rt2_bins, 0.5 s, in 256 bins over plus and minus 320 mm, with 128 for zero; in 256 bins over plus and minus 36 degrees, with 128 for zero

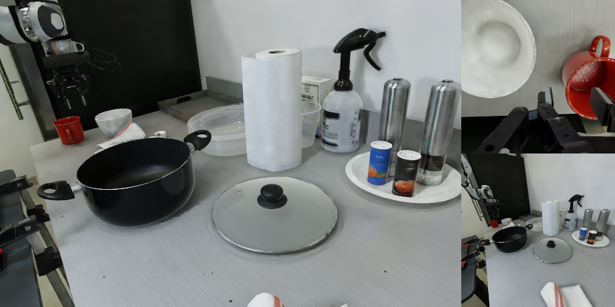R 424 487 133, -1 0 -100, -100 7 1, 44. Camera 255 -683 384, 51 74 -43, 79 -60 -10

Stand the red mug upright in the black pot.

0 126 131 108 128 128 128 125
